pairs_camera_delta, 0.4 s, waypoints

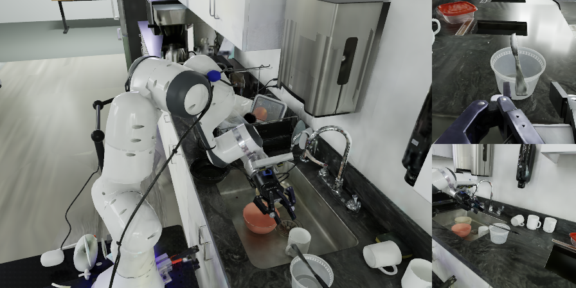R 212 228 959, 34 77 -55, -93 19 -31, 45. Camera 841, 0 -85 -53

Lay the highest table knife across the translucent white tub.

done
